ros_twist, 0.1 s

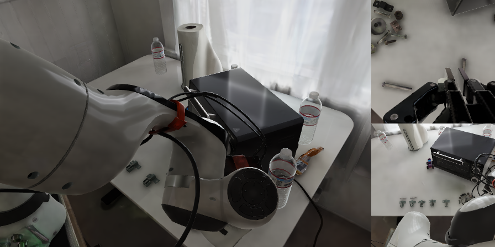R 437 -261 46, 24 39 -89, 87 -49 3, 13. Camera 190 -541 647, 35 70 -62, 86 -51 -9

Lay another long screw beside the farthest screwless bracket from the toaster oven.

twist: {linear: {x: 0.018, y: -0.022, z: -0.012}, angular: {x: -0.04, y: -0.01, z: -0.03}}
gripper: {position: 0.013}
